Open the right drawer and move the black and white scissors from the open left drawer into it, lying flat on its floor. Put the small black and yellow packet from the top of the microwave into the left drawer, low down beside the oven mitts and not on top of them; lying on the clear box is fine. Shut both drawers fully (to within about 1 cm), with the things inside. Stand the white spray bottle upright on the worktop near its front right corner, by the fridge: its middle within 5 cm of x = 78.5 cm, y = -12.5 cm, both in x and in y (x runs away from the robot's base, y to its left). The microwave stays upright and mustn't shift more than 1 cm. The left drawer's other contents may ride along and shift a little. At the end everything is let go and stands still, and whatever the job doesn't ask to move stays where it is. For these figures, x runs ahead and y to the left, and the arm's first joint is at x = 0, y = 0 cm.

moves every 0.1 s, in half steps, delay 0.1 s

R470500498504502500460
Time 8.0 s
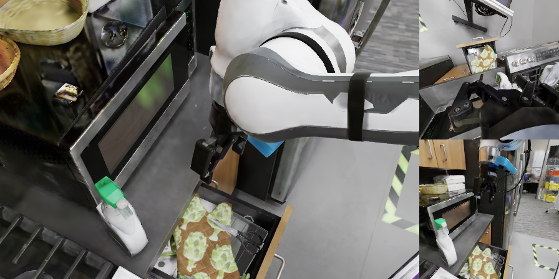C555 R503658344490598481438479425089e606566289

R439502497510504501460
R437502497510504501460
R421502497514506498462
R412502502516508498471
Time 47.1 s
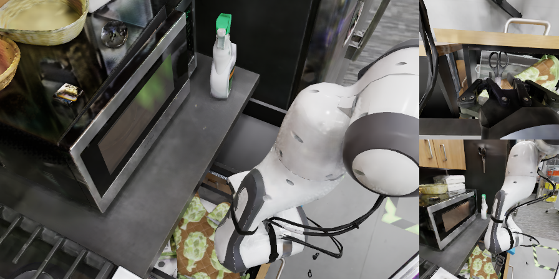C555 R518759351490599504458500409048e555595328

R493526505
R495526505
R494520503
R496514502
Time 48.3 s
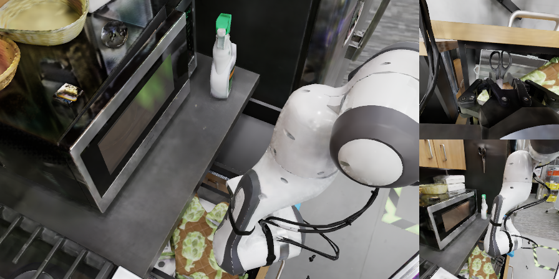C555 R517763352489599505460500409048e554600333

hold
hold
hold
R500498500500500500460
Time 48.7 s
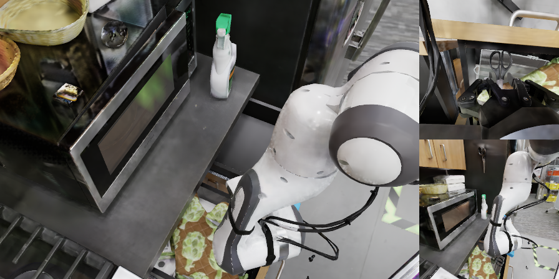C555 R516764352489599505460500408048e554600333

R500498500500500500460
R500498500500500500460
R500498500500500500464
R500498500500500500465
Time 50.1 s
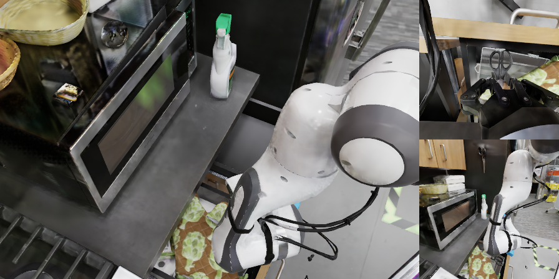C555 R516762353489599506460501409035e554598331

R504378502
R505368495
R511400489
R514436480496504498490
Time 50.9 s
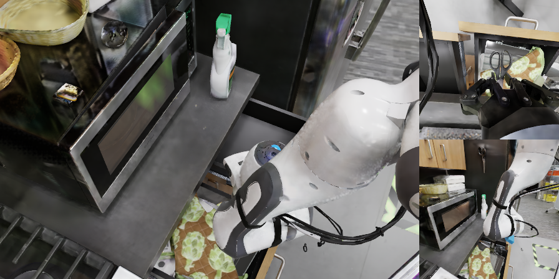C555 R514742355488599506461501408035e562582314

R509496493
R504494496
R500494496
R498496496
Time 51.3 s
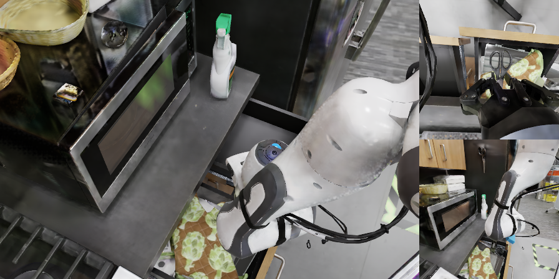C555 R516742354489599505460500408035e562582314

hold
hold
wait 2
R509502529500492496490
R519502558499482492490
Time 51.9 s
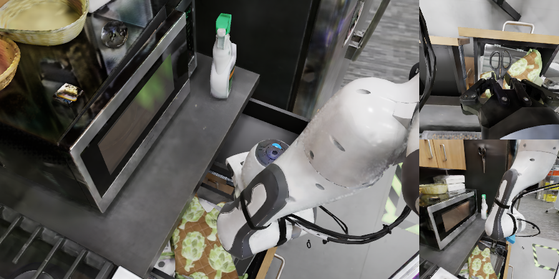C555 R516741354489599505460500408035e563582313

R520502570499480492490
R520502584501474490490
R519504590501470490490
R520508598501466488490
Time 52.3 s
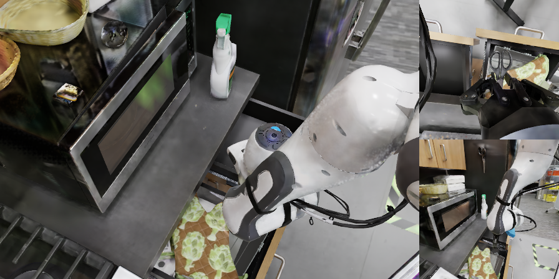C555 R520740363494600504468501405035e564582315

R514512581499472490490
R514516585499470490490
R517518591499468490490
R520518600501466488490
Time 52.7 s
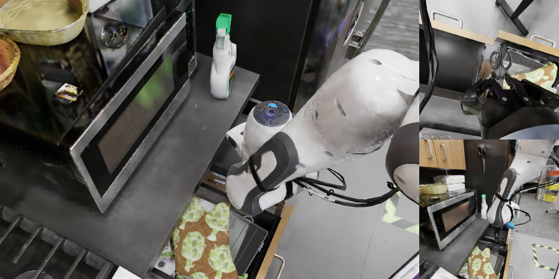C555 R524739374499600503481502402035e564582318

R516518587501472490490
R515520589501470490490
R515520591499468488490
R518520601498464486490
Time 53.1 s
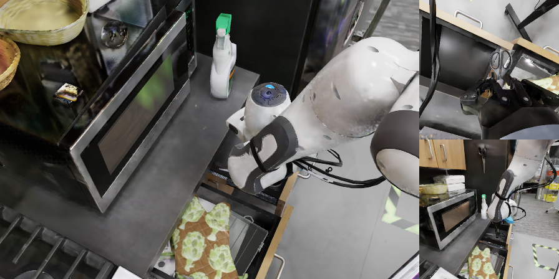C555 R528739385504600503493503400035e564585322

R515520589499470490490
R515522591499470490490
R515524593499468490490
R516524601499464488490
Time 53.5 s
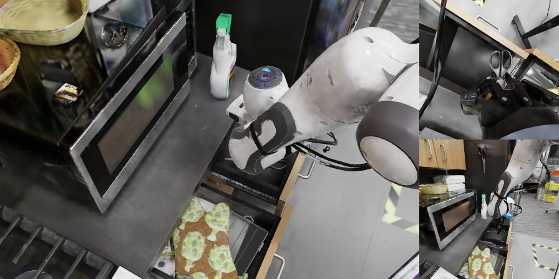C555 R533739397509600504506503400035e562588327

R512524587499470490490
R510538587497470490490
R510552585497470490490
R513566591497468488490
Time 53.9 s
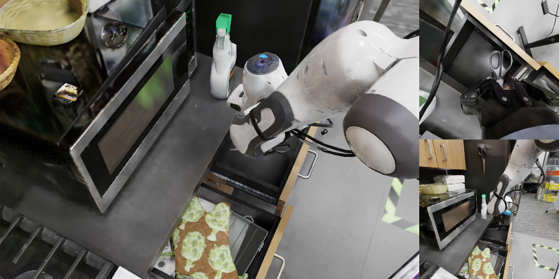C555 R536740409514599505519502402035e561592332

R507562574497474492490
R498580555497480494490
R490596537498484498490
R485612528498486500490
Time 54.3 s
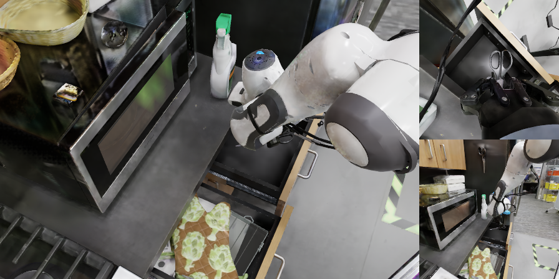C555 R540747417519598506528500404035e559599338

R483598524498488502490
R482596522500490504490
R480588520500492504490
R478582517501492506490
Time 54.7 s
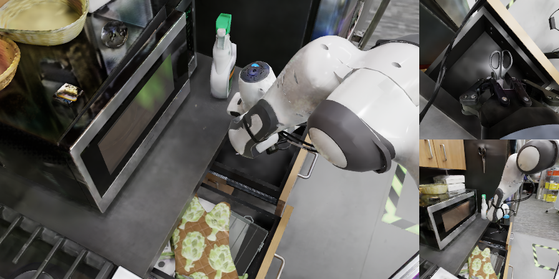C555 R541758419521598505531499405035e555607342

R478574515501494506490
R478568515501494506490
R480560514501496508490
R479554513501496508490
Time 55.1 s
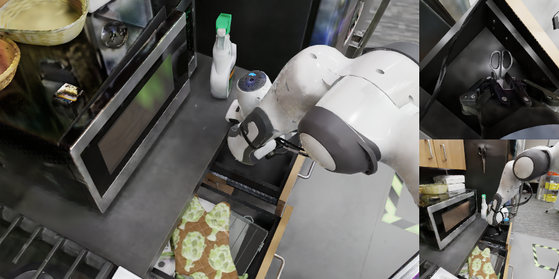C555 R541765419522597506532499405035e554613345

R479550511501496508490
R479548511499498508490
R479548509499498508490
R481548508499498508490
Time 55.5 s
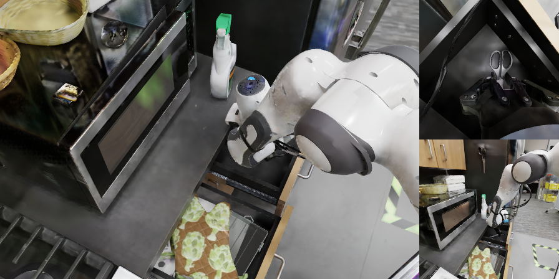C555 R541769420522597506532499405035e553616346

R481544508501498508490
R481538508501498508490
R479532507501498508490
R479528507501498508490
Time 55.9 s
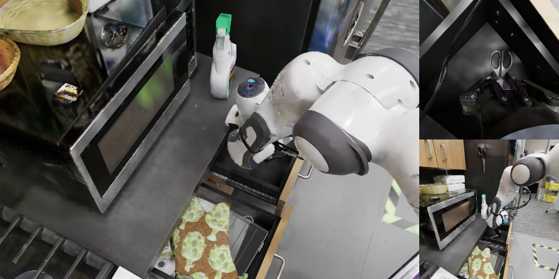C555 R541771420522597506532498405035e553618347

R481526506501498508490
R480528504501498508490
R484526504499498506490
R490520503
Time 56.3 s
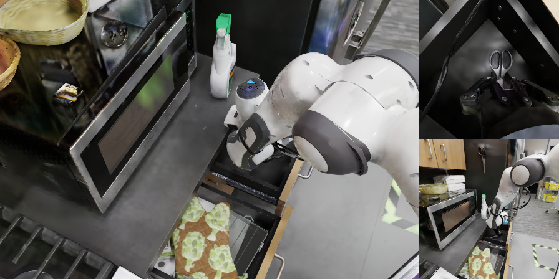C555 R539772420520598507533500406035e553619347

R495510505
R496502504
hold
R500494498
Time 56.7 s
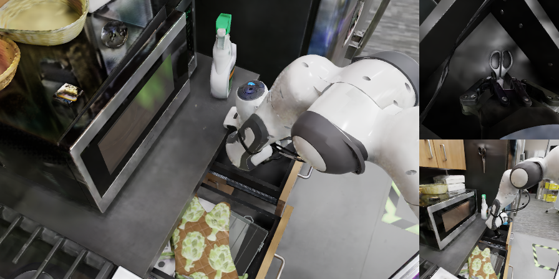C555 R538775421518598506533500406035e553621349

R502496496
R501496494
R501496494
R502496496
R504496496
R504496496
R504496496
R504496496500500500517
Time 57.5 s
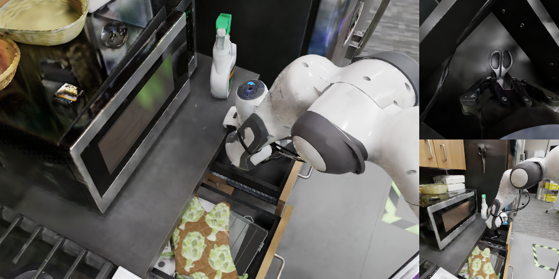C555 R538775421518598506534500406035e553621349

R504496496500500500517
R502496496500500500517
R502496498500500500511
R500496498
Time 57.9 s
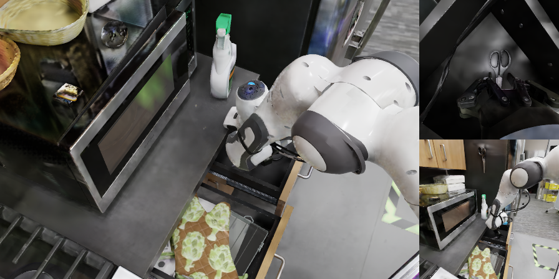C555 R538775421518598506534500406050e553621349

hold
hold
hold
hold
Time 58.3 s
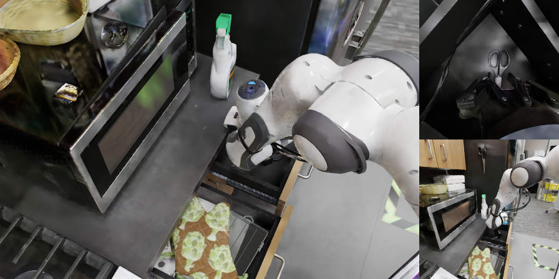C555 R538774420518598506533499406052e553620348

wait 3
R500464502
R500428502
R500382500
R502350496
R498332484498504500500
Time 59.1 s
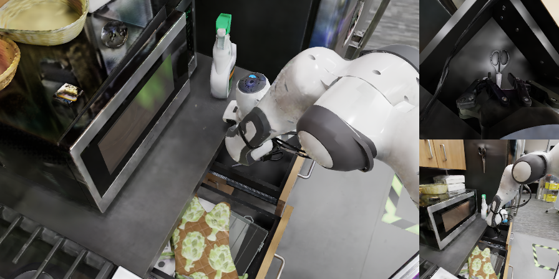C555 R537766422517598507533501406052e555614346

R491328475498506500500
R479334462496508502500
R471342455496512504500
R458352449499516506500
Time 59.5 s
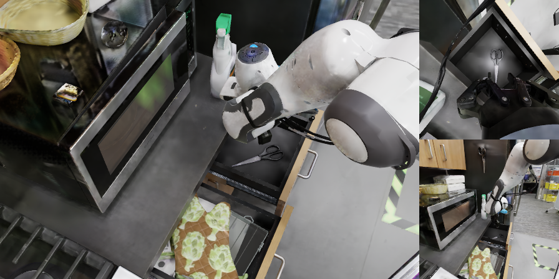C555 R532742420513599506532501405052e560598338

R451358447499520508500
R448362448499522508500
R448364448499524508500
R446364450499524508500
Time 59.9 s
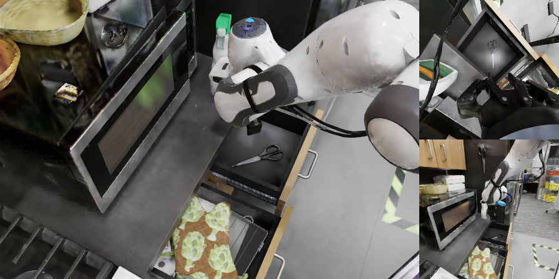C555 R522720413507600504526502404052e567586328

R444364452499524508500
R442364452499524508500
R442364454497524510500
R441366457497524510500
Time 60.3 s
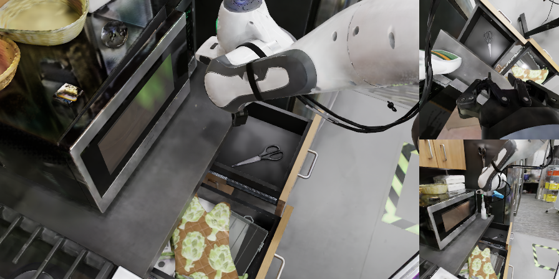C555 R511700406500600503518503402052e574578320

R437364459497524510500
R431366460497526510500
R425366459497526510500
R417372460497526510500
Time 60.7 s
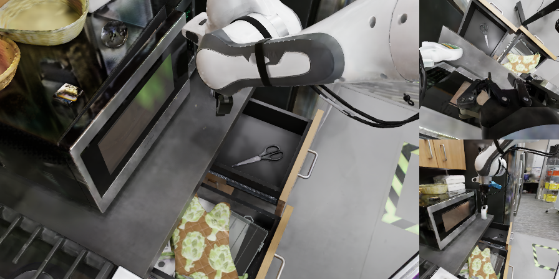C555 R501680399493600503509504400052e581573313

R411376462497524510500
R399388466497524510500
R390396469495524511500
R392420476495522509500
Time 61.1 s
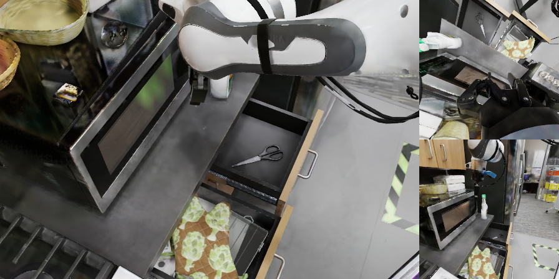C555 R488661391486599504500504400052e584571310

R397438484497520506500
R400456492496520504500
R424476501496516500500
R420484503496516500500
